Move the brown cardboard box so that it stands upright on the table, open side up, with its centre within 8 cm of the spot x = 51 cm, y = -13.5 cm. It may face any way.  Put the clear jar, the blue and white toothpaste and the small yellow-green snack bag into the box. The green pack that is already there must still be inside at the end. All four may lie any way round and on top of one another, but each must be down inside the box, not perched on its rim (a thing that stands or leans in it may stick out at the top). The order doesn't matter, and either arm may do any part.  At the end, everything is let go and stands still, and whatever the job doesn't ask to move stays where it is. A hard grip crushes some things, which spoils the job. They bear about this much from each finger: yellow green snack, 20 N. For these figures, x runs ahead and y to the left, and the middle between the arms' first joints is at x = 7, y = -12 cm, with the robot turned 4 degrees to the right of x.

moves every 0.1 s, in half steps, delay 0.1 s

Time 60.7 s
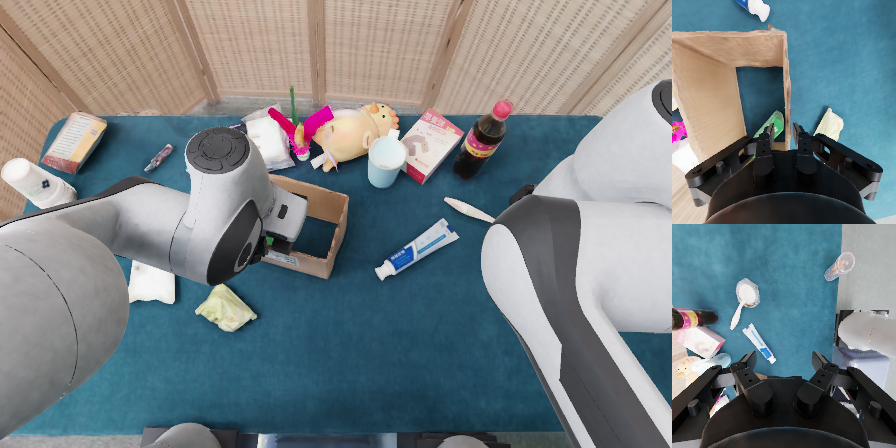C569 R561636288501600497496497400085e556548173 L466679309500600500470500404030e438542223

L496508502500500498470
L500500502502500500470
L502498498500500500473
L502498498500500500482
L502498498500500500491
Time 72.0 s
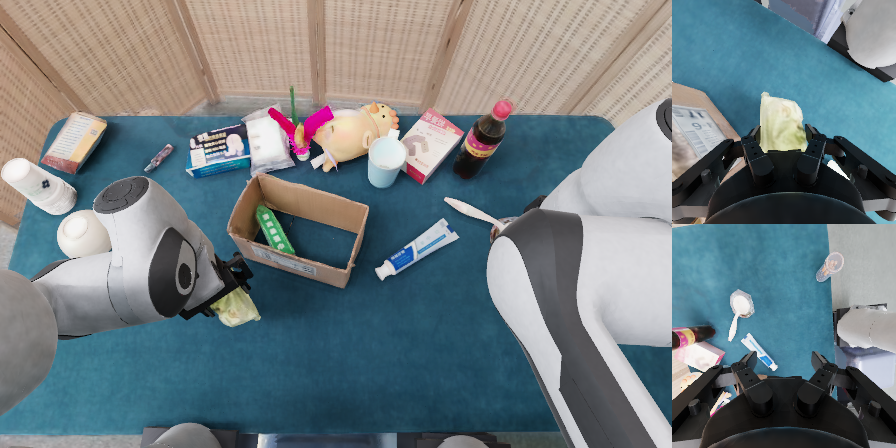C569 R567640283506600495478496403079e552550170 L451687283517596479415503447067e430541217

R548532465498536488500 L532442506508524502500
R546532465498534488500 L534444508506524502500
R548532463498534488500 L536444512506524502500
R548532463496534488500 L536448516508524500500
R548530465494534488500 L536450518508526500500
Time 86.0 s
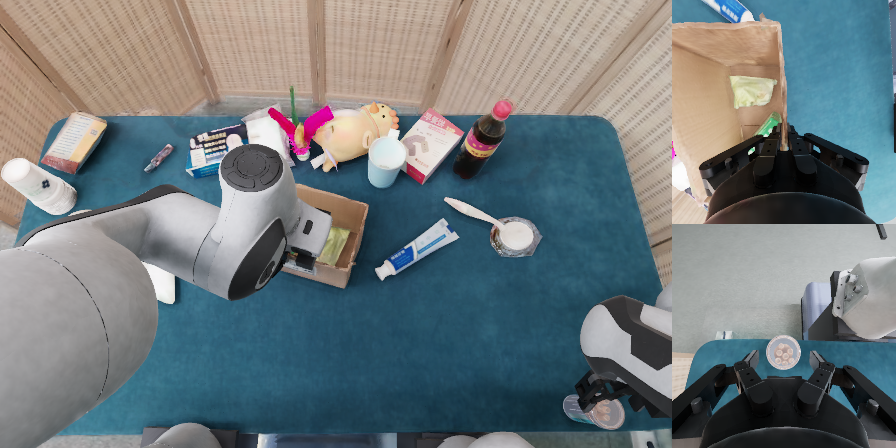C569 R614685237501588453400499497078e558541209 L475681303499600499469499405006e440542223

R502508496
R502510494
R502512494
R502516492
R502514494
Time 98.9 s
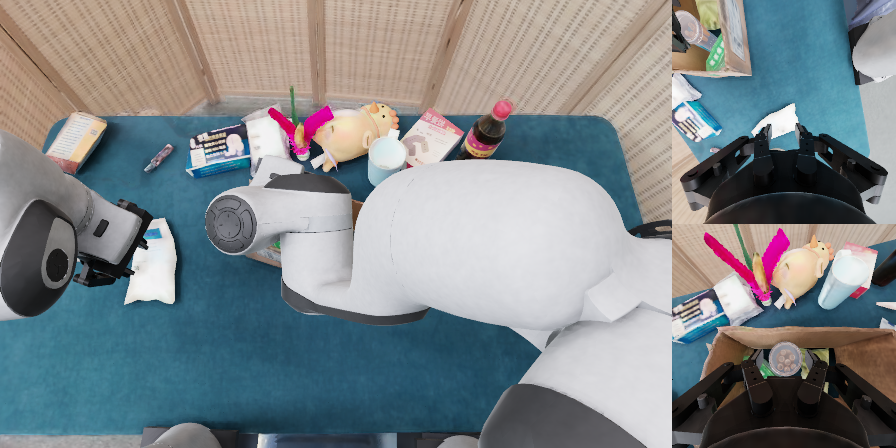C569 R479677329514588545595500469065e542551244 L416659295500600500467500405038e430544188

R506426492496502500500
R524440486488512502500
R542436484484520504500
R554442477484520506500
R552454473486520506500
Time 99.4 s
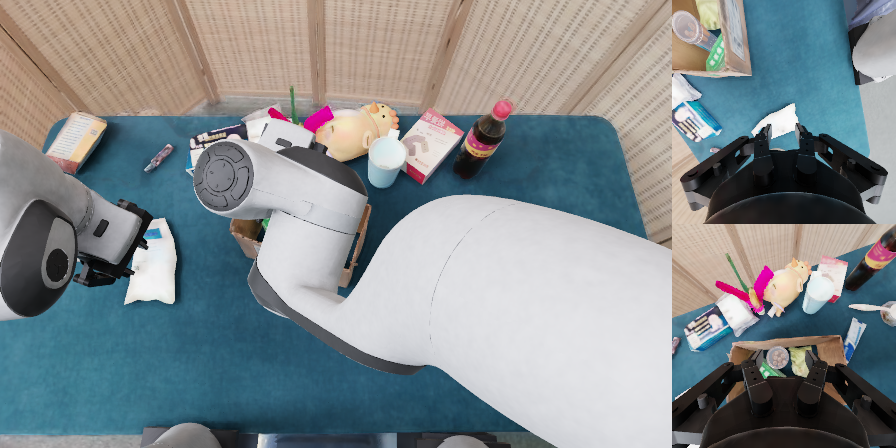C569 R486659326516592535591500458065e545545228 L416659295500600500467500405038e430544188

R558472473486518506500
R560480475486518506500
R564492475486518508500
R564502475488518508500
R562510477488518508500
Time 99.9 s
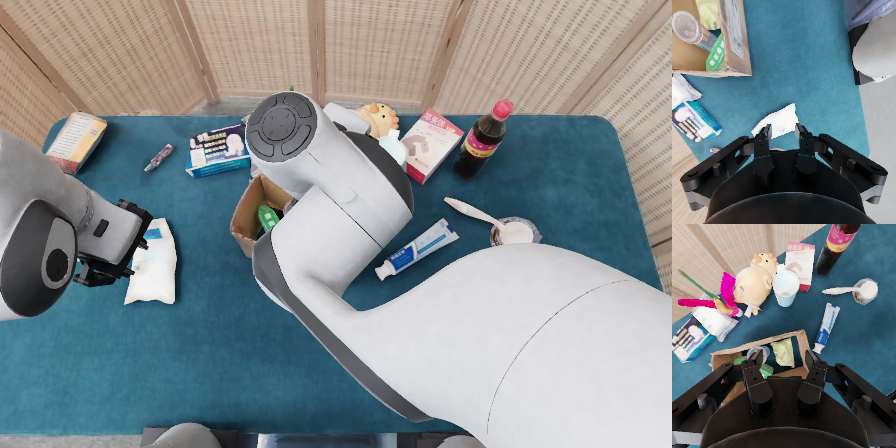C569 R502655320515597521581500442065e547542216 L416659295500600500467500405038e430544188

R562514475488518508500
R560520477490518508500
R558522477490518510500
R556528477490516510500
R554528479490516512500
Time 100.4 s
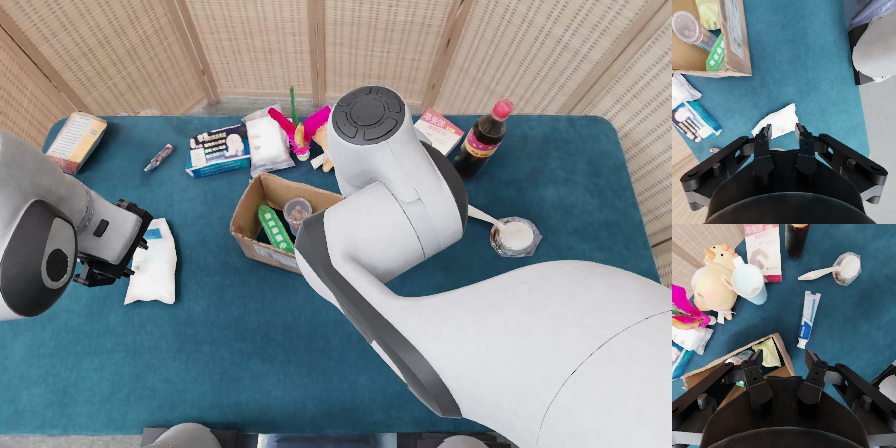C569 R518660314509599508570499428065e549541212 L416659295500600500467500405038e430544188

R552534479492518510500
R550538479492518510500
R542546482494516510500
R536552484494514510500
R524560486496508506500
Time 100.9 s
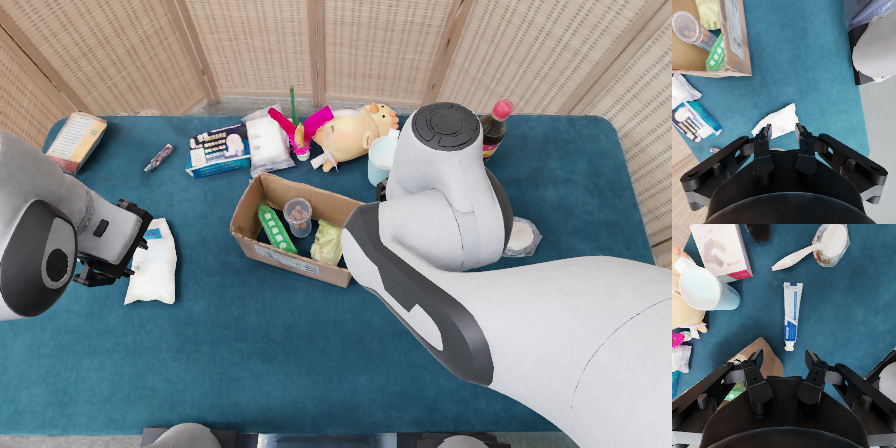C569 R530673309501600499557499418065e551542216 L416659295500600500467500405038e430544188

R516556490
R506536496
R506528496
R504526498
R504532496
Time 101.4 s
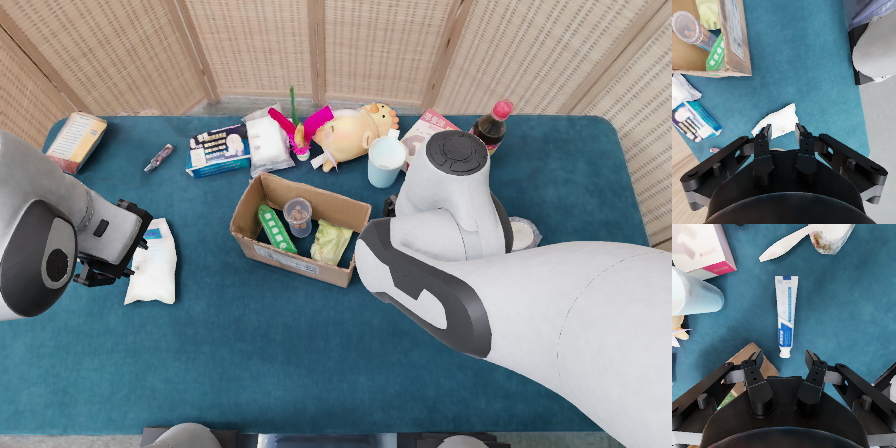C569 R532682308500600499557499418065e552542222 L416659295500600500467500405038e430544188

R504526498
R504516498
R502508500
R500510500
R500514500
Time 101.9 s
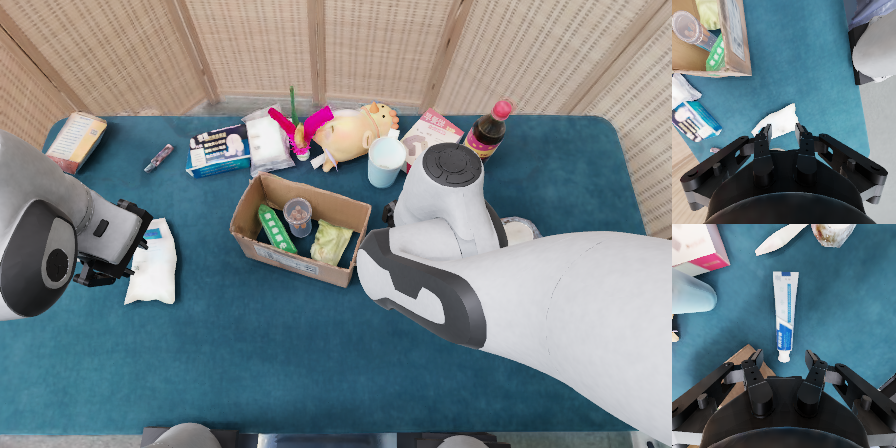C569 R532686307500600499557499418065e552543227 L416659295500600500467500405038e430544188

R500516498
R502516498
R502510500
R502504500
hold
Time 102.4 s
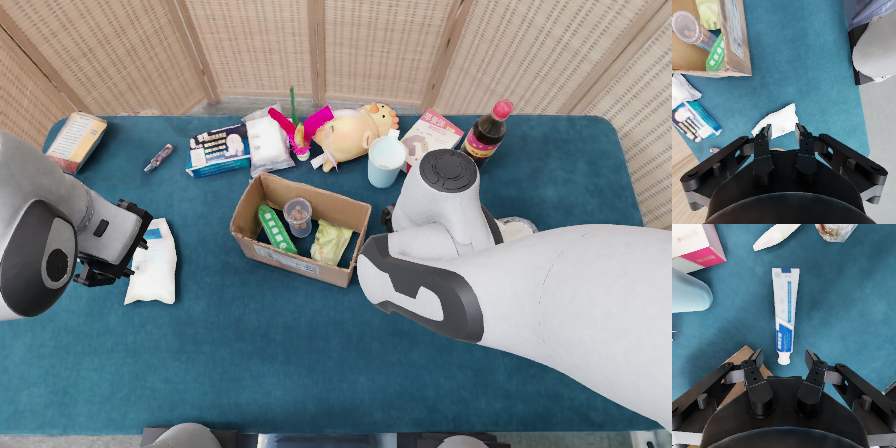C569 R532689307500600499557499418065e553544230 L416659295500600500467500405038e430544188

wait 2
R502510498
R502520498502498500500
R502544498
R502552498
R502540500
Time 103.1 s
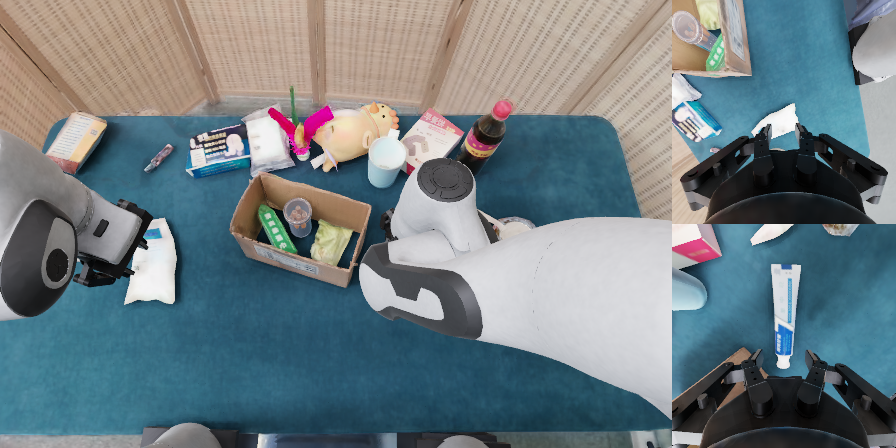C569 R532696306500600500557500418065e553546235 L416659295500600500467500405038e430544188

R500528504
R498522502
R498528500
R500524502
R502516504
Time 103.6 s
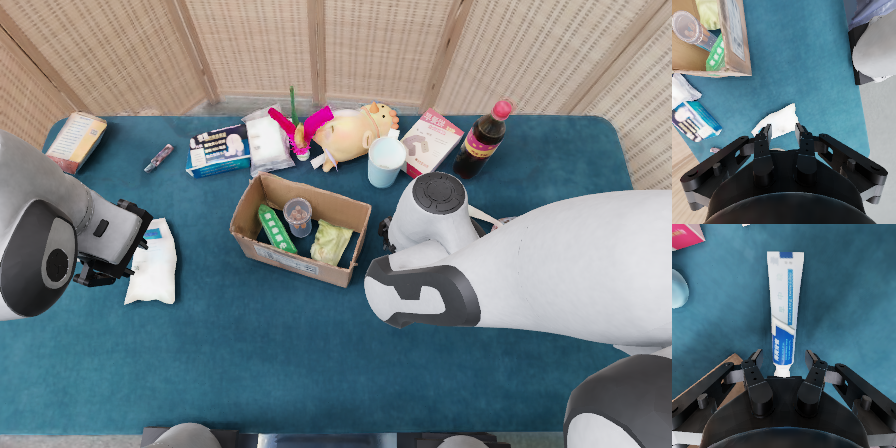C569 R532703306500600500557500418065e554549243 L416659295500600500467500405038e430544188

R500510500
R498512500
R498514500
R498516500
R500514500
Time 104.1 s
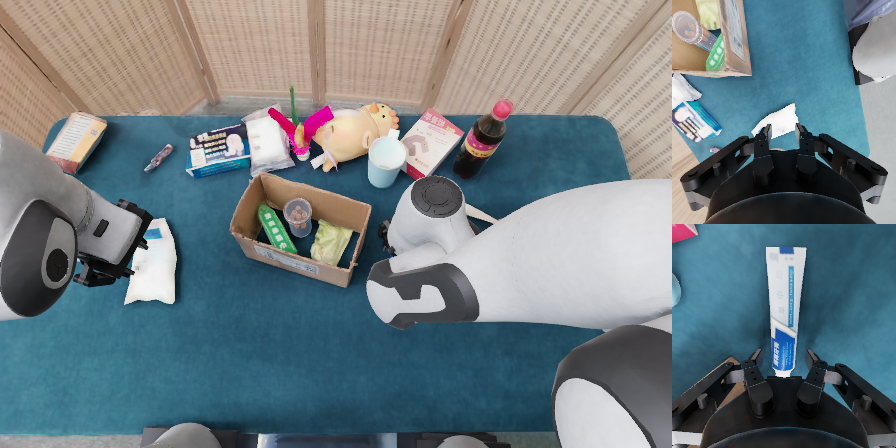C569 R532706306500600500557500418065e554551246 L416659295500600500467500405038e430544188

R500506502500498500460
R500502502500498500460
R500500502500500500460
R500502498500500500460
R500502498500500500460
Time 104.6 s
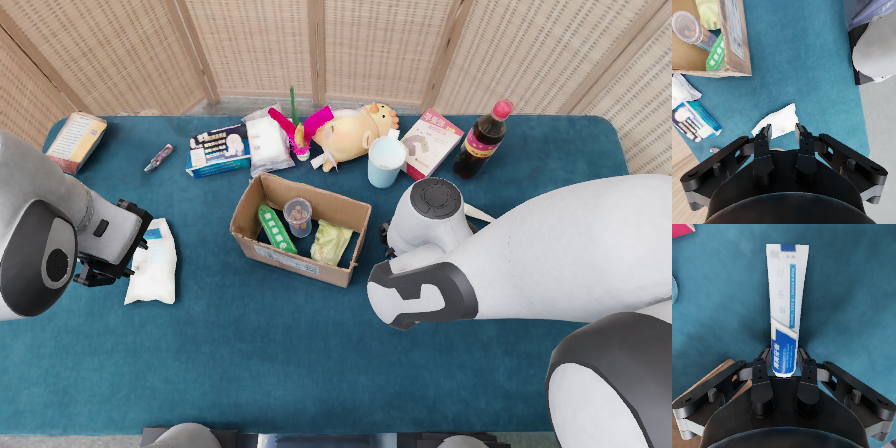C569 R532707307500600500558500418037e554551247 L416659295500600500467500405038e430544188

R500502498500500500463
R500502498500500500463
R500488498500500500463
R500474498
R498436500494508508490
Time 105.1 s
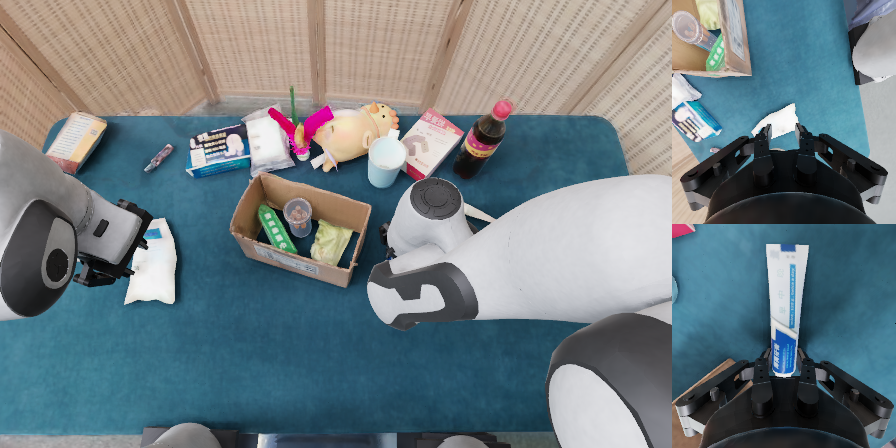C569 R532706306500600500558500418037e554550243 L416659295500600500467500405038e430544188

R498410500488514516490
R494390498486516522490
R486388498486518522490
R472388500488520524490
R468390502488520526490
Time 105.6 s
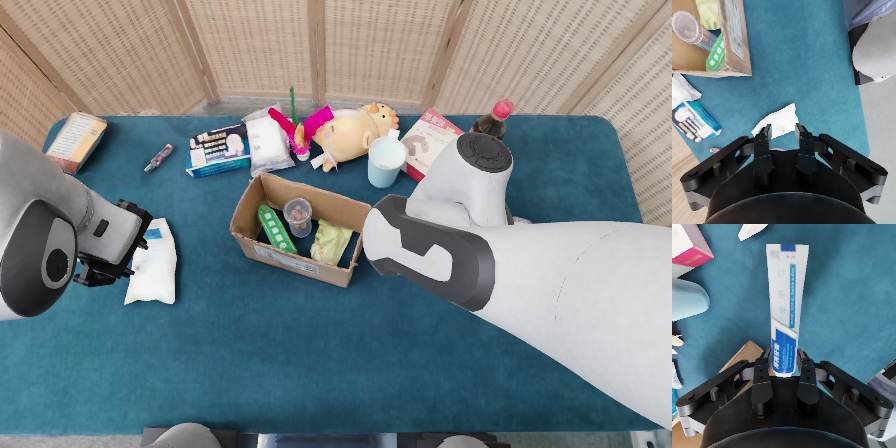C569 R529679307482598491543500410037e553543224 L416659295500600500467500405038e430544188

R452400507490518526490
R438408509490518526490
R420416515492518526490
R416420515492518526490
R416424517492520526490
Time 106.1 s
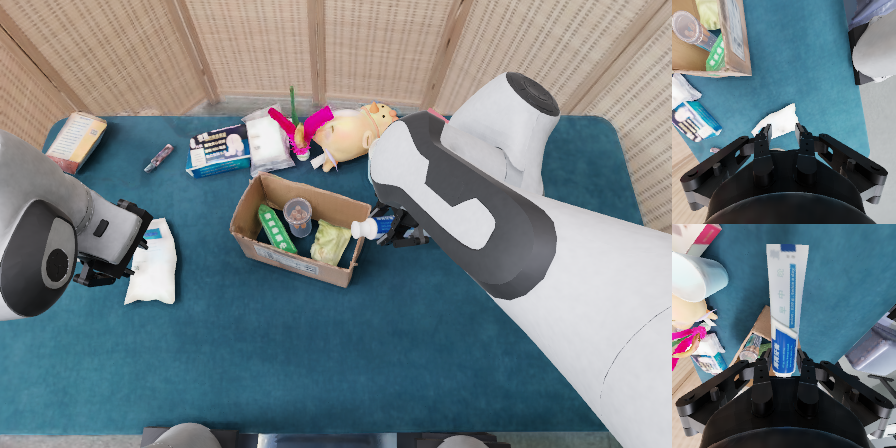C569 R510654310455589489524500403037e550541213 L416659295500600500467500405038e430544188

R414426517494520526490
R424436513496516522490
R430442507498514520490
R436458509498512518490
R440470511500512516490
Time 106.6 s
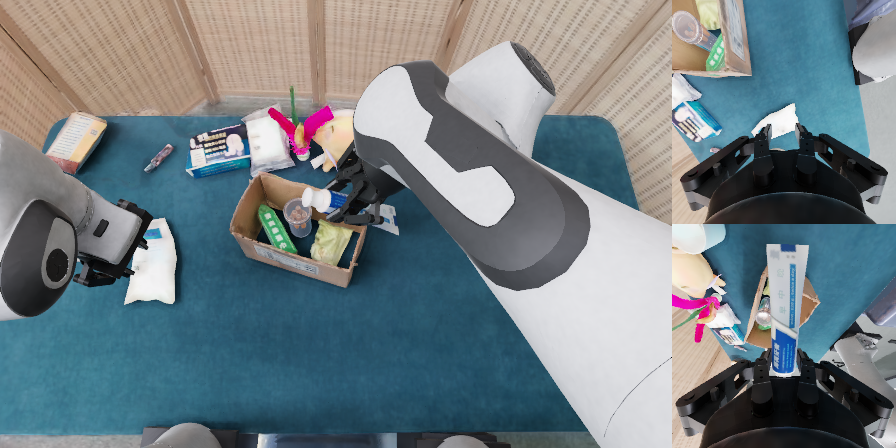C569 R494641313440579493510500401037e550541211 L416659295500600500467500405038e430544188

R460484508500508510490
R466492508500506508490
R468492508500506510490
R464494510500504510490
R470494506500504506490
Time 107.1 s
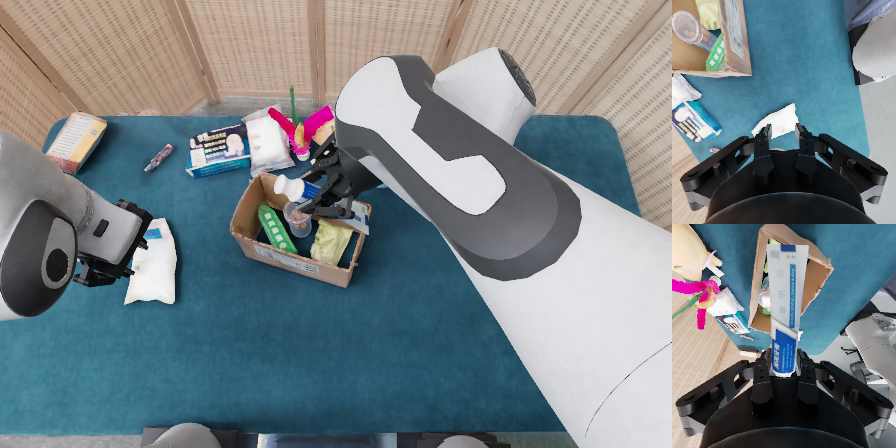C569 R484639315433574497504499400037e549541212 L416659295500600500467500405038e430544188

R478492508502504504490
R486492504
R486494502500500504490
R486496502500502506490
R482496504500502506490
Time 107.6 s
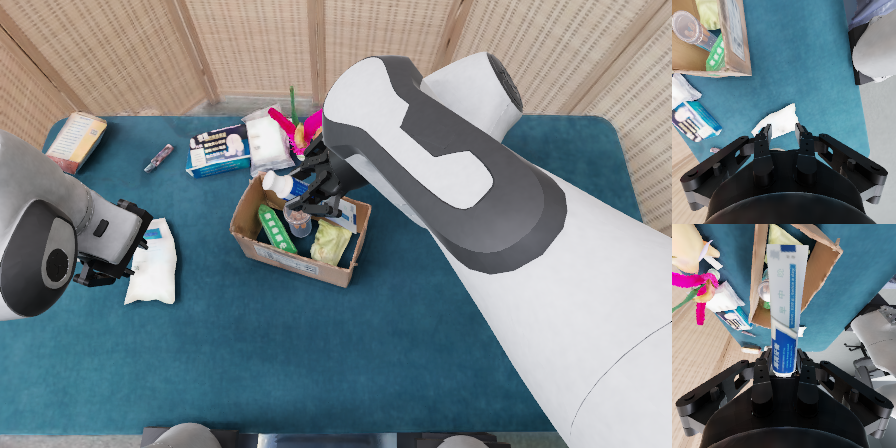C569 R481639316431572498502499400037e549541213 L416659295500600500467500405038e430544188

R480496504
R484494504502502504490
R490494504
R496496502
R498496500
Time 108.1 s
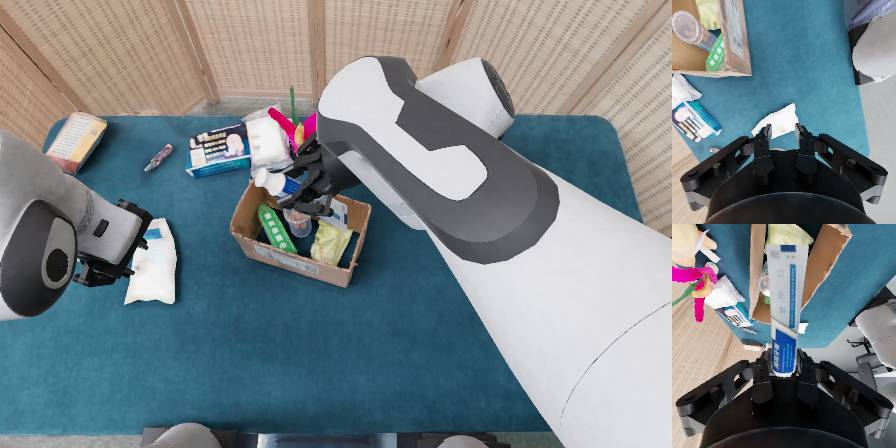C569 R479639317429571500500500400037e549541214 L416659295500600500467500405038e430544188

R496494500
R498496500
hold
hold
hold
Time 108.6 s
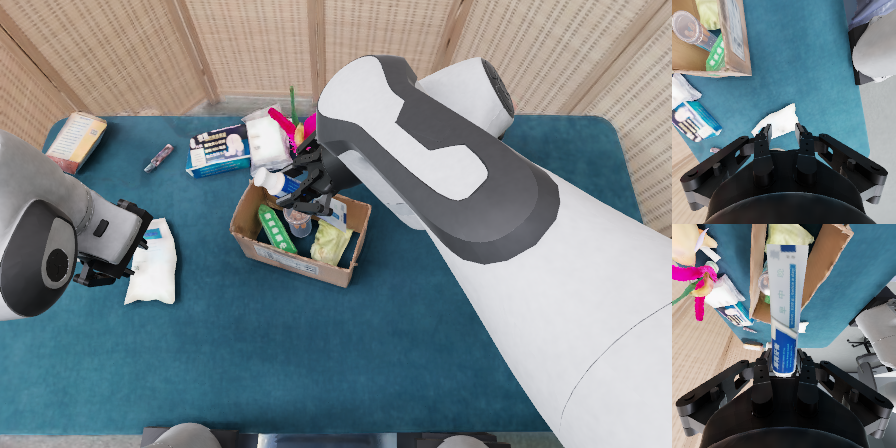C569 R478638317429571500500500400037e549542215 L416659295500600500467500405038e430544188

R502510498
R504522498
R508546500
R508560504
R508568502
R506564502
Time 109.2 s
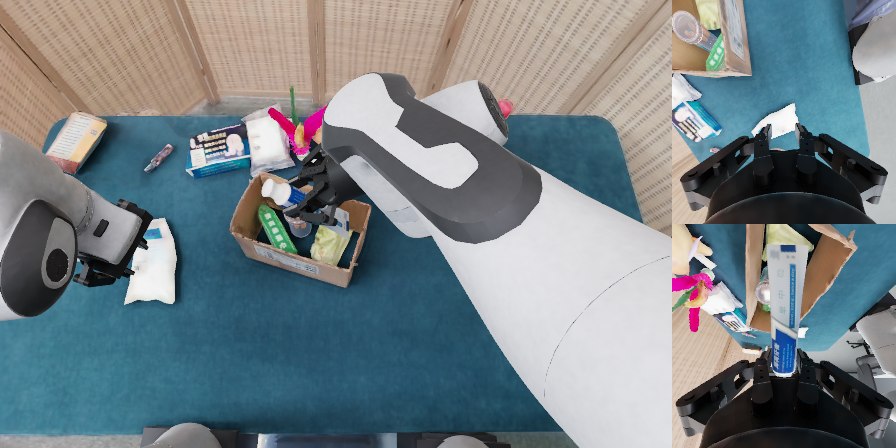C569 R481652316429570500501500400037e549543221 L416659295500600500467500405038e430544188

R506562500500498498490
R506564500
R506564502
R504556504
R502538502
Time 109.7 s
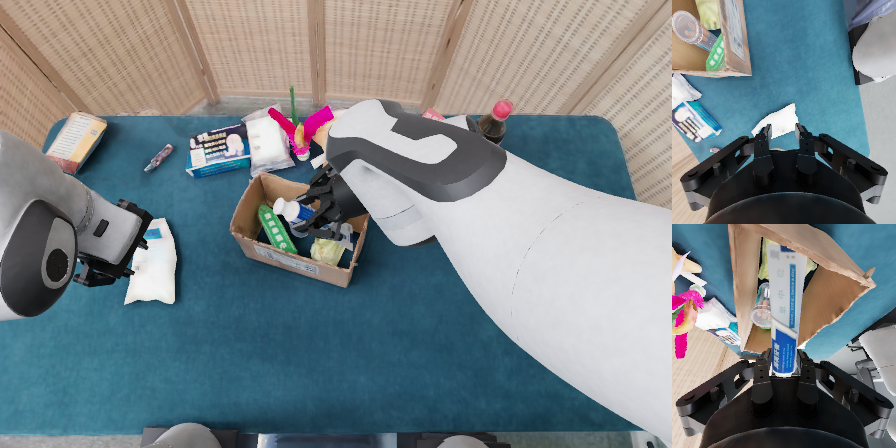C569 R483666316430571499502500400037e550545230 L416659295500600500467500405038e430544188

R500528502
R500526502
R500532502
R500528502
R498518504
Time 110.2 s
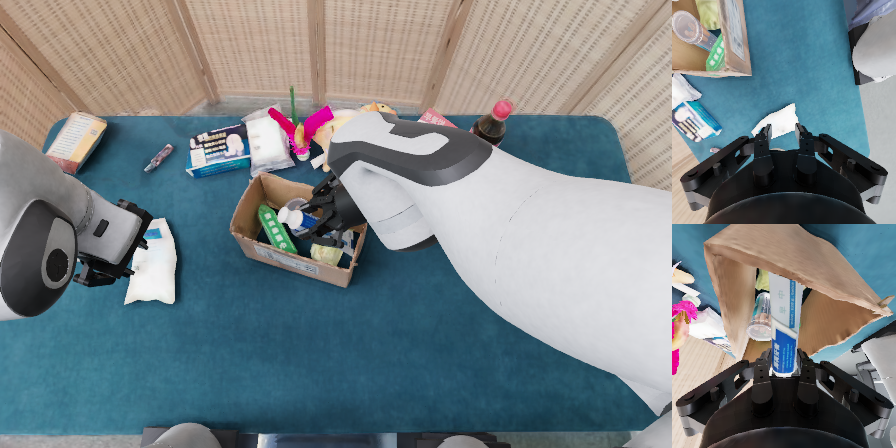C569 R483673316430571499501500400037e550547236 L416659295500600500467500405038e430544188

R498510502
R498512502
R500514502
R500518504
R498516504
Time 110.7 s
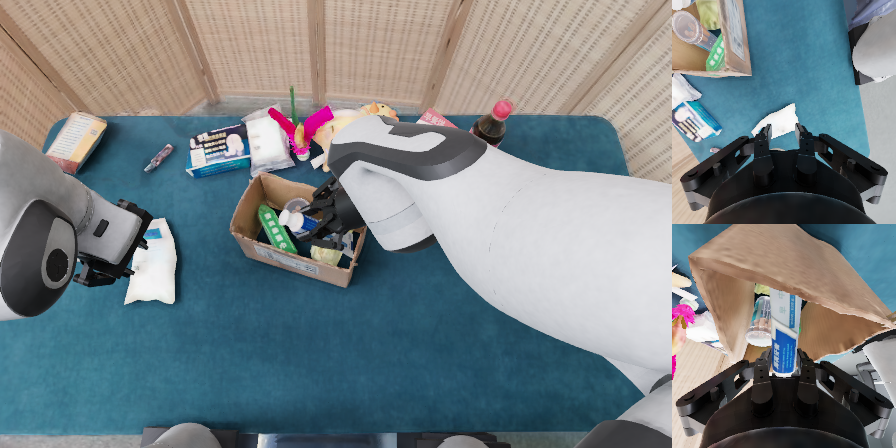C569 R483676316430571499501500400037e550548239 L416659295500600500467500405038e430544188

R498510504500500500514
R498504502500500500513
R498502502500500500513
R498502500500500500507
hold
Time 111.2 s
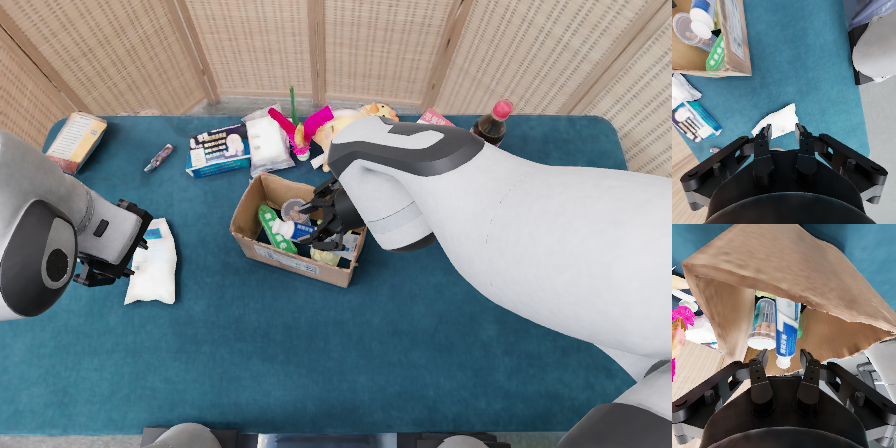C569 R483677316429571499501500400050e550548240 L416659295500600500467500405038e430544188

hold
hold
hold
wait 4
R500488500
R500476500
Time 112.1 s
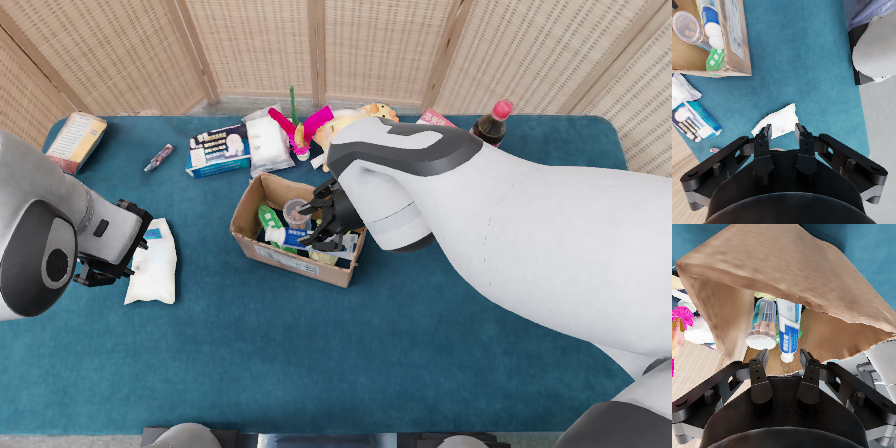C569 R483677316430571499501500400050e550548238 L416659295500600500467500405038e430544188

R502452498
R504440496500498498500
R508440494500498482500
R510450492498500468500
R512454490500500460500
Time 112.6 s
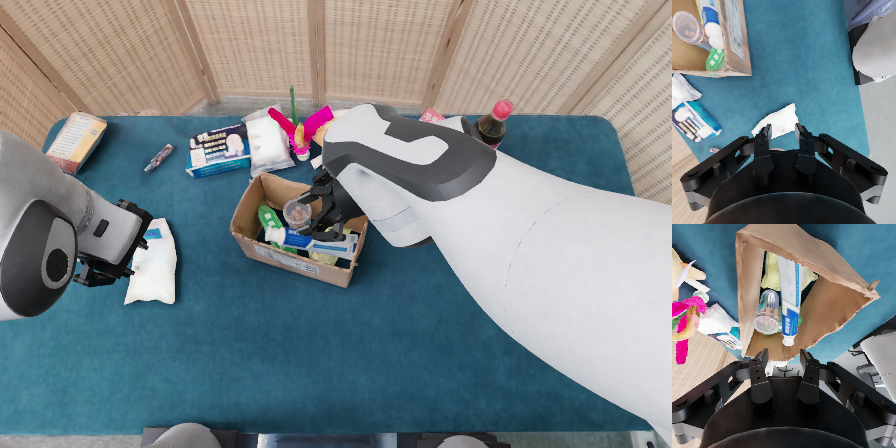C569 R484664317438578499502500400050e549544228 L416659295500600500467500405038e430544188

R518454490500500462500
R528456492500500462500
R528458490498500464500
R522466490498502472500
R520474492500500478500
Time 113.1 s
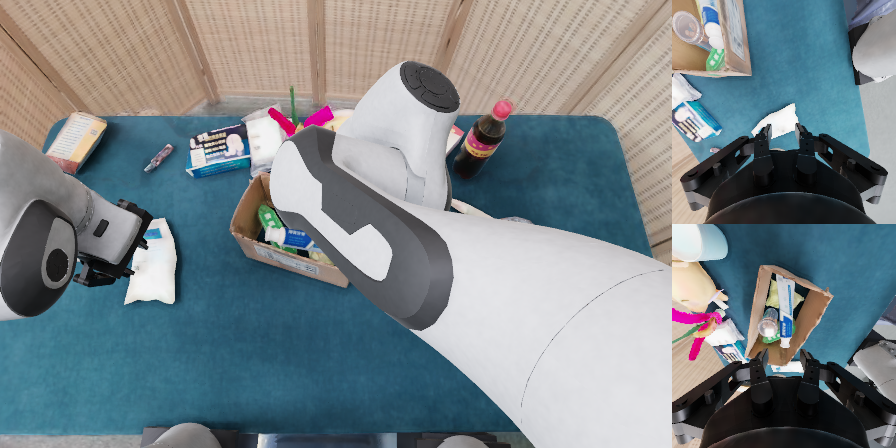C569 R488652314464593499502500400050e548542216 L416659295500600500467500405038e430544188

R516490496500500488500
R508498498
R504502500
hold
hold
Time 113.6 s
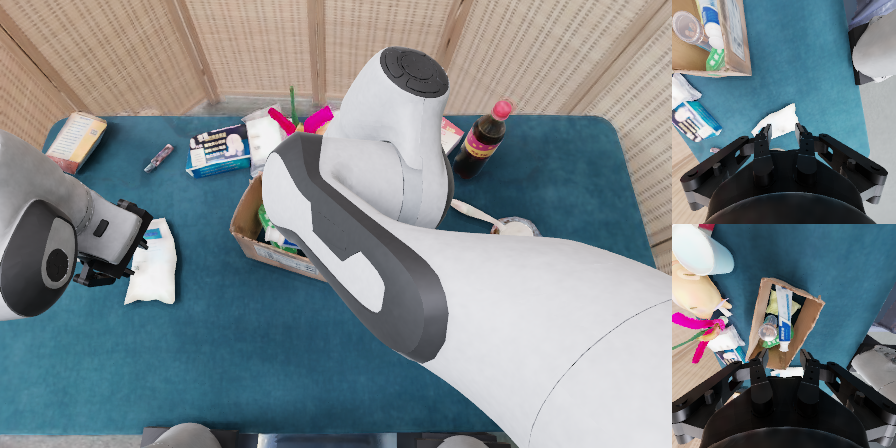C569 R489650314469595500502500400050e548542214 L416659295500600500467500405038e430544188

hold
hold
hold
hold
hold
hold
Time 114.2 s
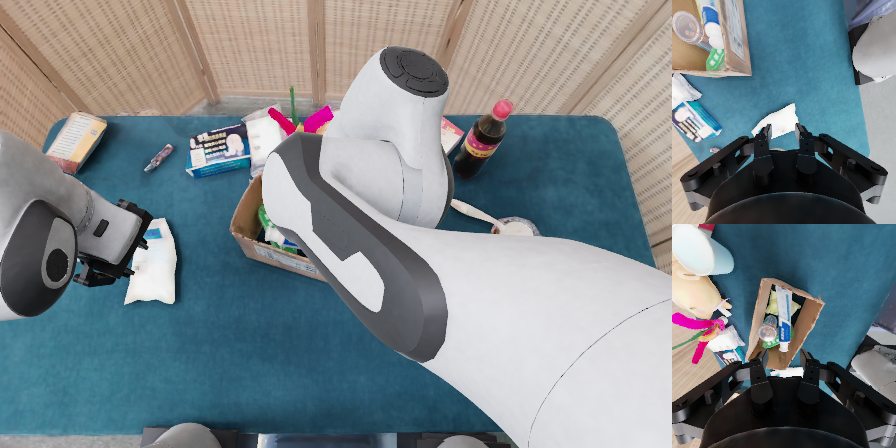C569 R490651314469595499502500400050e548542214 L416659295500600500467500405038e430544188

hold
hold
hold
hold
hold
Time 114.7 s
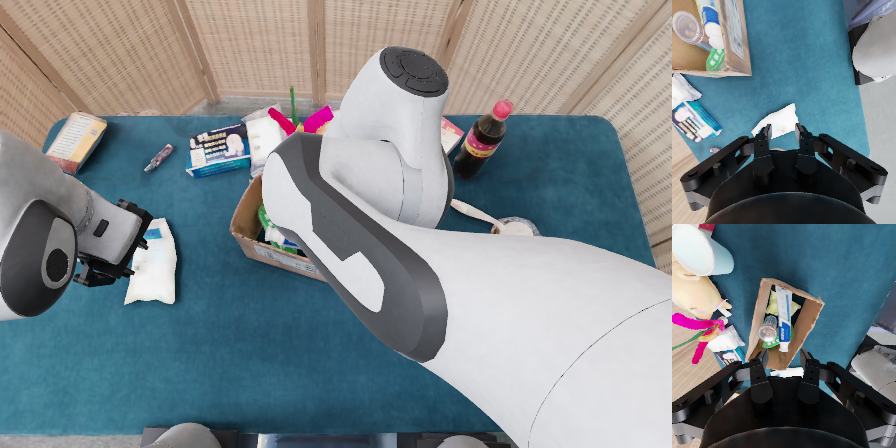C569 R490651314469595499502500400050e548542214 L416659295500600500467500405038e430544188

hold
hold
hold
hold
hold
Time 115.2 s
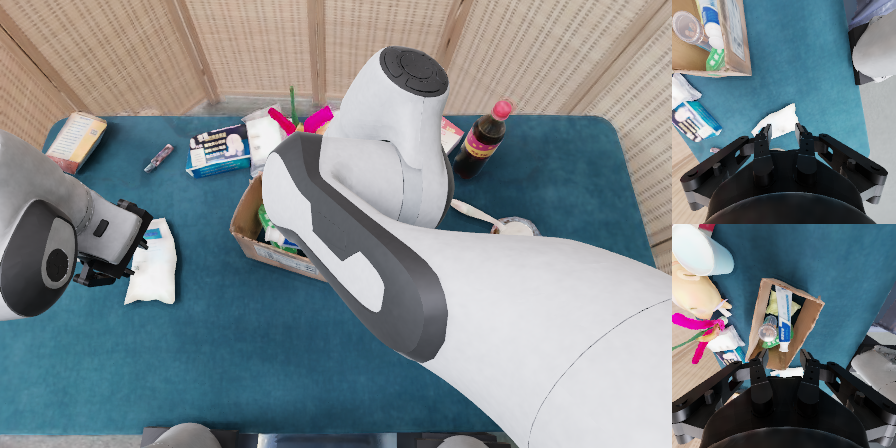C569 R490651314469595499502500400050e548542214 L416659295500600500467500405038e430544188

done
